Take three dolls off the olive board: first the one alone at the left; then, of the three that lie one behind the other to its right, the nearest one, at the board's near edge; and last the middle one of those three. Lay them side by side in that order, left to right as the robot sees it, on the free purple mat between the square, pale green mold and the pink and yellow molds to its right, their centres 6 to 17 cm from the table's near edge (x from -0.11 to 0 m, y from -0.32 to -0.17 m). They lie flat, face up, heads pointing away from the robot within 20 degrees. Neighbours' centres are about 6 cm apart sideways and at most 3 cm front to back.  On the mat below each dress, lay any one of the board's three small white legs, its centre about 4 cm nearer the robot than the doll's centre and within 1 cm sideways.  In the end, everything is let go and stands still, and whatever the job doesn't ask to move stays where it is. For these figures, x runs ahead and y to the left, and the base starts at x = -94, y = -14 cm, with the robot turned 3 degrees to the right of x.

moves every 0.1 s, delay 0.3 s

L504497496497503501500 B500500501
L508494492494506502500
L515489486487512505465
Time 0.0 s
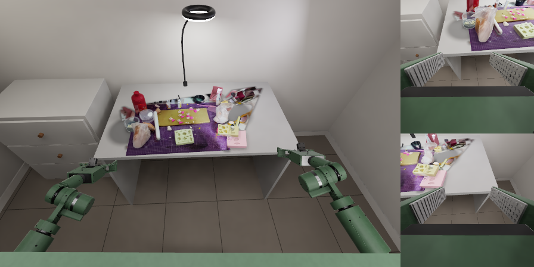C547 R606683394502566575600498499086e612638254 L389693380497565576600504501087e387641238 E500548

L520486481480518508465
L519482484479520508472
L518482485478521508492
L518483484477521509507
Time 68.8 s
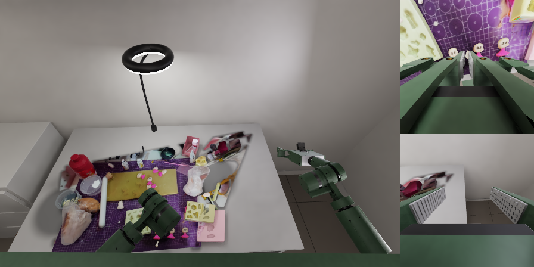C548 R606686390503566575600498498086e610640250 L463722305500600501599500488008e424640242 E500548

L508506488e492503499
L502510495
L501509498
L500507499
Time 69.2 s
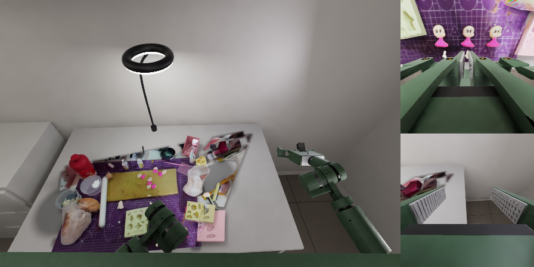C548 R606686390503566575600498498086e610640250 L469723297500600500600500504008e427639236 E500548

L500504500500500500510
L500501500500500500510e493502504
L500500500500500500508e494502504
hold
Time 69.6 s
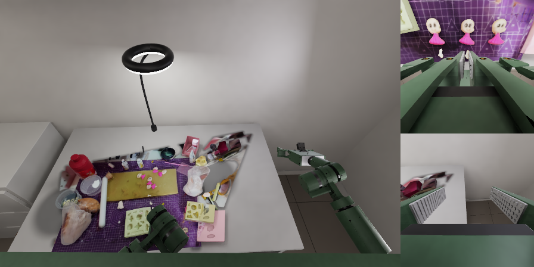C548 R606686390503566575600498498086e610640250 L470726296500600500600500503008e425640236 E500548

hold
hold
hold
hold
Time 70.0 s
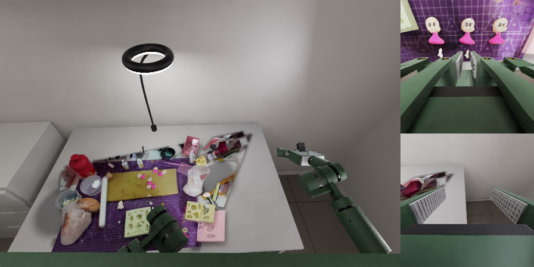C548 R606686390503566575600498498086e610640250 L470726296500600500600500503016e424640237 E500548

L500493500
L500487500
L497478507500504500500
L493471514500508500500
L483478532501521500500
L474488546501533500500
L471494550501536500500
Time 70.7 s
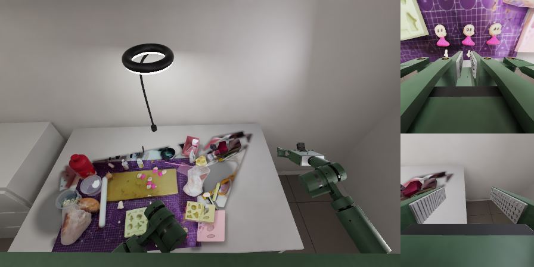C548 R606686390503566575600498498086e610640250 L469721296500600499600500501016e424640238 E500548

L472498548501538500500
L472498548501540500500
L473498546500539500500
L471501546500538501500
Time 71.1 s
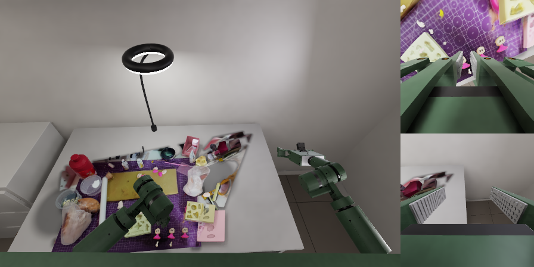C548 R606686390503566575600498498086e610640250 L460715312501600500591499458016e416640254 E500548

L471503548501538501500
L474505543501530500500
L478506536500523500500
L485505524500514501500
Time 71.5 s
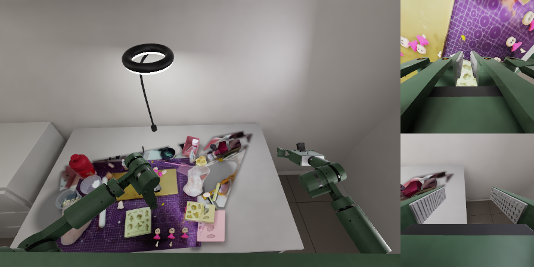C548 R606686390503566575600498498086e610640250 L447715335501600499542499409016e402633276 E500548

L490503516501507501500
L496502507500504500500
hold
hold
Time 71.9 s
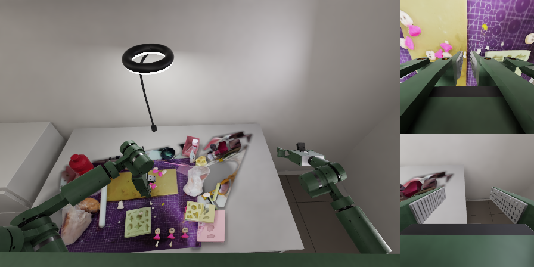C548 R606686390503566575600498498086e610640250 L440718348500600500514500401016e397627286 E500548

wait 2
L500504500500498500500
L500509500500496500500
L500512500
L500513500500498500500
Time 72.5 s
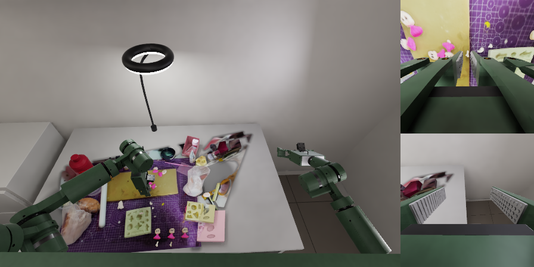C548 R606686390503566575600498498086e610640250 L439719349500600500511500401016e397626287 E500548

L500510500
L500507499
L500503499
hold
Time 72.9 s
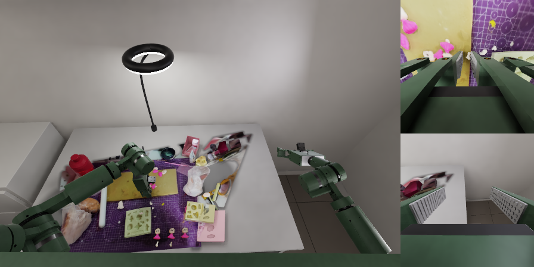C548 R606686390503566575600498498086e610640250 L439723350500600500515500401016e398626287 E500548

hold
hold
L500500500500500500491
L500500500500500500491
L500500500500500500494
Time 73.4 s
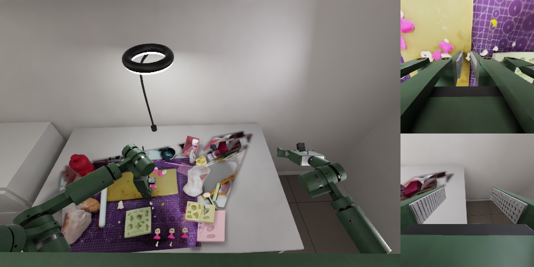C548 R606686390503566575600498498086e610640250 L439725350500600500515500401016e399626287 E500548

hold
hold
hold
hold
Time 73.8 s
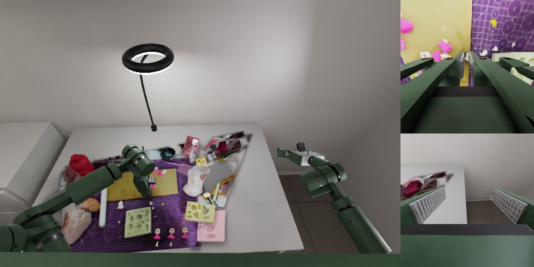C548 R606686390503566575600498498086e610640250 L439725349500600500515500401008e399626287 E500548

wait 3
L500497500
L500493500
L500492500
L500492500
L501496500
hold
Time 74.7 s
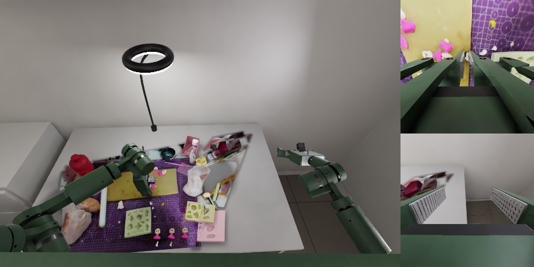C548 R606686390503566575600498498086e610640250 L439723349500600500515500401008e398626287 E500548

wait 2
L502499498
L504500496500498500500
L507500492500495500500
L510500488500493500500
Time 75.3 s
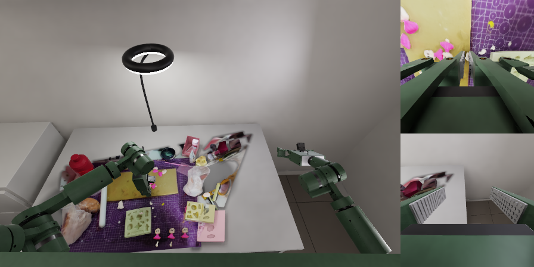C548 R606686390503566575600498498086e610640250 L439721349500600500515500401008e398626287 E500548

L514500484500490500500
L516500482500488500500
L518501480500486499500
L519501479500484499500
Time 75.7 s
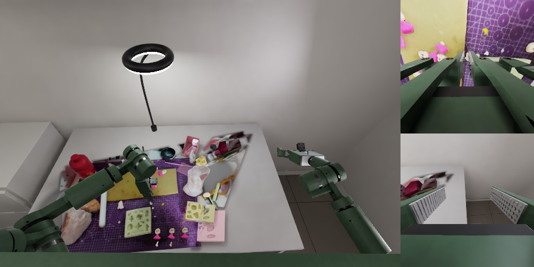C548 R606686390503566575600498498086e610640250 L442721345500600500524500403008e400628284 E500548

L518501479499483500500
L519500478500482500500
L519500479500481500500
L519501478499481500500
